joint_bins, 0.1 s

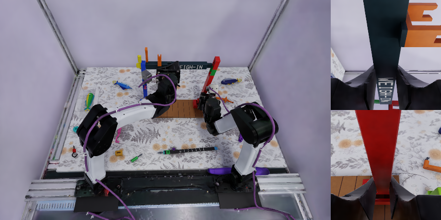R joints 21 105 33 61 22 7, 438 -202 94, 99 -2 -16, -3 -100 -6, 20. L joints -48 107 78 28 -48 -90, 445 -37 315, 100 0 0, 0 0 100, 28. Camera -199 42 899, 57 -4 -82, -3 -100 2

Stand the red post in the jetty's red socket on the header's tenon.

128 128 128 128 128 127 0 128 128 128 128 128 128 0
